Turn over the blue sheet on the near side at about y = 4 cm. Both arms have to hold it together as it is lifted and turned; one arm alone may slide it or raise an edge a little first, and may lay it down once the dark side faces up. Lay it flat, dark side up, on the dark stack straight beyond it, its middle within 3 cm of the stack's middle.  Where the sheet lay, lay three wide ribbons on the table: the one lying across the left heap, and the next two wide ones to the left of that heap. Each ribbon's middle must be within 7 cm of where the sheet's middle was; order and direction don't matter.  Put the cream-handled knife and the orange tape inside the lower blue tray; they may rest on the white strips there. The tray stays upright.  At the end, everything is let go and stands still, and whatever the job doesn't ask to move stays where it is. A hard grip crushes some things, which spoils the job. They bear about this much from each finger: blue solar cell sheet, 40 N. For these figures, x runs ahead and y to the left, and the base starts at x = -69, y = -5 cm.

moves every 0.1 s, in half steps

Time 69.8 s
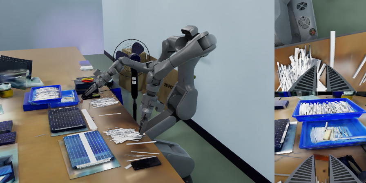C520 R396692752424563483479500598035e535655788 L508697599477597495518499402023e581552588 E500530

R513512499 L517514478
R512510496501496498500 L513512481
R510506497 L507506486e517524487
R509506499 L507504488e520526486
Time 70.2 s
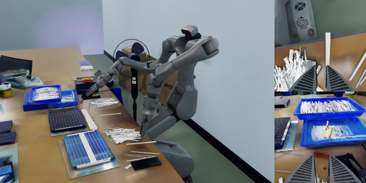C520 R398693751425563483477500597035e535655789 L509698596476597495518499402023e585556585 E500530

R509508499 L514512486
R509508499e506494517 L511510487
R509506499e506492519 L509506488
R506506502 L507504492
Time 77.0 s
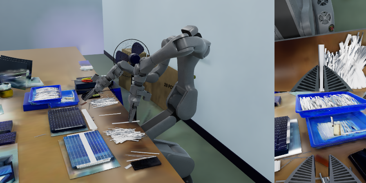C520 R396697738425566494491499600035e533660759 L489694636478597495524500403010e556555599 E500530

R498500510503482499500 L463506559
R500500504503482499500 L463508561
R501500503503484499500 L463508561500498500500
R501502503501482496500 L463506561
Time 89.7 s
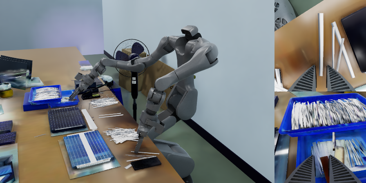C520 R366697740429570489485500599035e505639762 L501706567470595503487499401026e585568582 E500530

R497518501502500501495 L502502501499500502495
R500512500502500501495 L501502498499500502495e494490504
R500508500502500501504 L501502498499500502491e490488505
R502508501503500499507 L494496498499500502491
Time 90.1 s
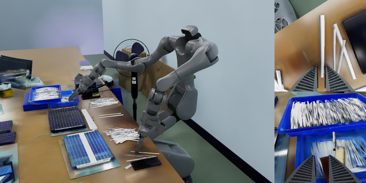C520 R365699740429569489485500599033e505640762 L502706567469595503487499401016e585566583 E500530

R502506501 L497498497500500500492
R501502503 L505504498501500498494
R499488502 L508494496500500500495
R500478500 L506484500500500500495
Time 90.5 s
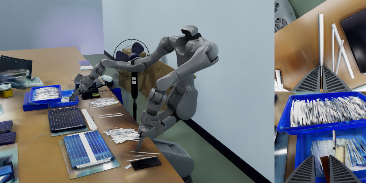C520 R366699740429570490485499599035e505639761 L502706567469595503487499401001e585566583 E500530

R498452499 L502466501
R497432501 L502454501
R496452499 L500468500
R496480499 L497488501
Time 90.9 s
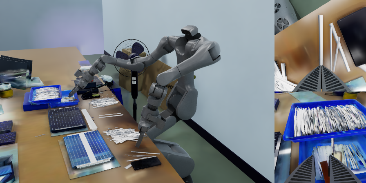C520 R365691740429570490485499599035e504638762 L502699567469595503487499401000e588563583 E500530

R498494499
R498496499
hold
hold
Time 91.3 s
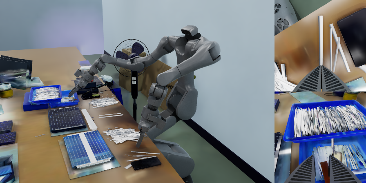C520 R365690740429570490485499599035e504637762 L503700566469595503487499401000e588563583 E500530

hold
hold
hold
L494506500500500500524
L488512498500500500524
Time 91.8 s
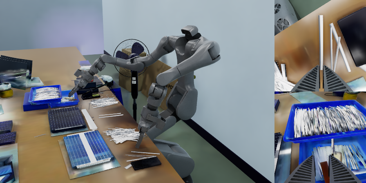C520 R365690740429570490485499599035e503637762 L502700567469595503487499401014e587563583 E500530

L488518498500498500516
L489524500
L494522498
L499520497
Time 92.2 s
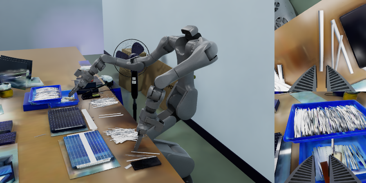C520 R365690740429570490485499599035e503637762 L500704567469595503487499401023e584565583 E500530

L499514497
L497510497
L501506496
L506506496
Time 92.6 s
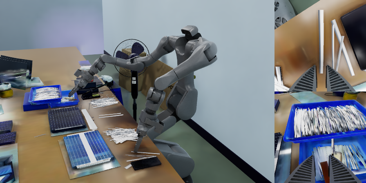C520 R365690740429570490485499599035e503637762 L501706567469595503487499401023e583565583 E500530

L508506495e500496500
L508506495
L500498496
L503502497
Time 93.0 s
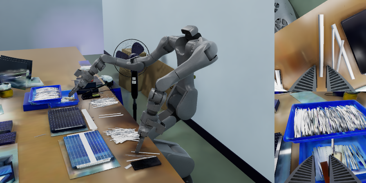C520 R365690740429570490485499599035e503637762 L503707567469595503487499401023e583565583 E500530

L508504496
L508504496
L506504496500500500495
L504502495500500500495
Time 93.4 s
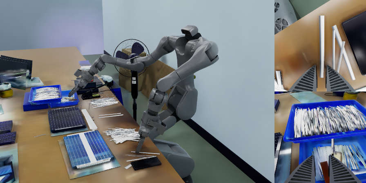C520 R365690740429570490485499599035e503637762 L503707567469595504487500401021e584565583 E500530

L504502495498500499491
L504504495498500499491
L504502495500500500493
L502502494500500500495
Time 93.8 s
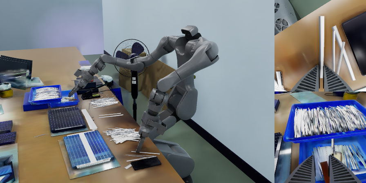C520 R365690740429570490485499599035e503637762 L503707567469595504487500401008e585565583 E500530

L505494493498500499495
L508484496498500499495
L504466500500500500495
L500454500500500500495
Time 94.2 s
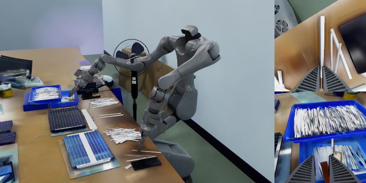C520 R365690740429570490485499599035e503637762 L505704566469595503487499401005e587564583 E500530

L497468501502500501506
L497486501
L500498500
hold
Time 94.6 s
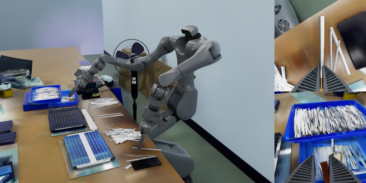C520 R365690740429570490485499599035e503637762 L505700566469595504487500401005e588563583 E500530

hold
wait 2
R506478502500500500536 L487488523500498500500
R509458503500500500536 L474478546500496500500
R511450504499500502518 L469476559500496500500
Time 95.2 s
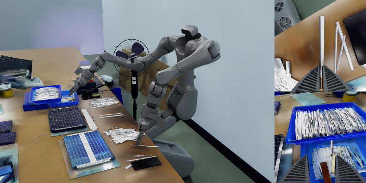C520 R366685740429570489485500599068e503637762 L501697571469595503490499401005e587561584 E500530

R513454505 L473478556500496500500
R521464508 L474484559500496500500
R525470507 L473490562500494500500
R531474507e506506524 L473498567501494498500
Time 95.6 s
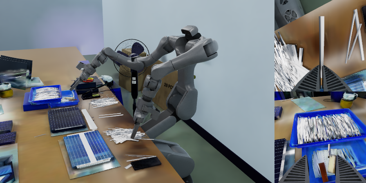C520 R370675741429569489485501599069e503637764 L495694583468595501494499400005e584559585 E500530

R538476508e509508527 L470504568501494498500
R523488519 L481506544
R525488514 L482506542500498500500
R536480513 L473504556500494500500
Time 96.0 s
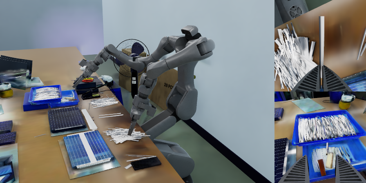C520 R375671744428569489485500599069e504638767 L491694591468595500498499400005e579558587 E500530

R540480508e511506534 L469504567500494500500
R537484516 L470506568501494498500
R533482525 L469506567501494498500
R535482520 L467506565500494500500
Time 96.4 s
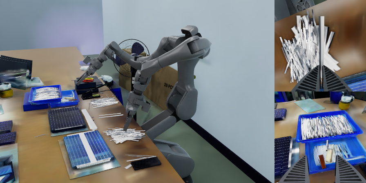C520 R383665746429569488485501599069e507639774 L483694605469595498504499400005e568557591 E500530

R535482521 L469506565500492500500
R535482520 L471506566500492500500
R520492514 L471506566500494500500
R505504508e506492536 L471508566501494498500
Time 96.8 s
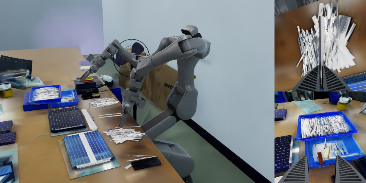C520 R388662748429569489485501599069e508639779 L476694618469595496509499400005e560557596 E500530

R503506503e506488541 L471508566501494498500
R500504511 L468506563500492500500e459516525
R500504504 L470506564500492500500e459518525
R503506497e504488529 L474512563501492498500
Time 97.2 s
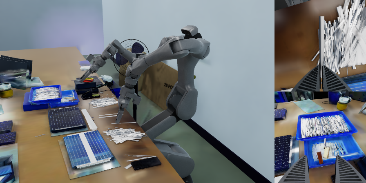C520 R389662748429569489485500599069e509638784 L469694631469595495515499401005e551559602 E500530

R502504501e504482542 L472508564501492498500
R497498509 L468506563500492500500
L468508563500492500500
R501504496e503478537 L469510565500492500500
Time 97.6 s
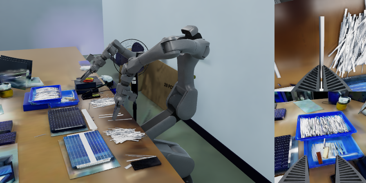C520 R389663748429569489485500599069e509636788 L462695643469595493520500402005e542562610 E500530

R501504496e504472546 L471512566501494498500
R495492513 L472514564501494498500
L471516562
R502502494 L473520560500494500500
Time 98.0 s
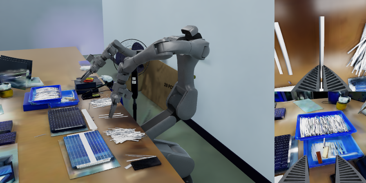C520 R388662749429569490485499599069e510633792 L456697655469595492524500403005e535565620 E500530

R501502496e502468541 L475522561
Re503466544 L475522561
R494488517 L473526562501496498500
R503504499 L474528565e472546558
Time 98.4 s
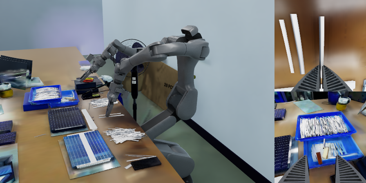C520 R388662749428569490485499599069e510630796 L450700665469595491526500404005e530570629 E500530

R503508497 L488520545e484534537
R503508497e502476524 L500526523
Re501474526 L497526514498498499500
R495490509 L498522510
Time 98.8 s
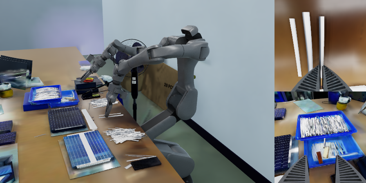C520 R388662749428569490485500599069e511628799 L447705673470595491527500404005e527576635 E500530

L501514503
R503506497 L501506498500500500520
R503504499 L500502500500500500520
Re501482515 L500502500500500500512
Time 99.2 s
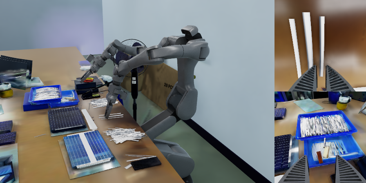C520 R389663749429569489485500599069e511627800 L447706673470595491527500404022e527576636 E500530

Re500480517 L500500500
R496494505 L501490498
L501480498
L502454501
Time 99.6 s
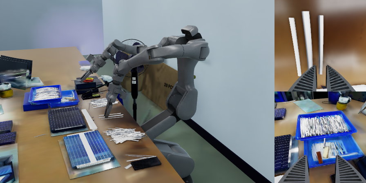C520 R389662749429569489485500599069e511625802 L447704672469595491527499404024e527575636 E500530

L503436503
Re500482513 L501426503500500500540
Re500482513 L500430500500500500540
R495492507 L500440500501500498528
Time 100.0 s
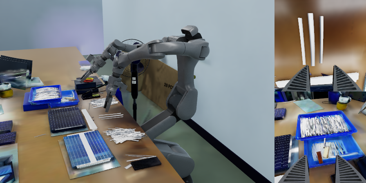C520 R389662749429569489485500599069e511623803 L447691673469595491527500404059e529568633 E500530

L503460499501500498511
L501468498
L504470501
L503472503
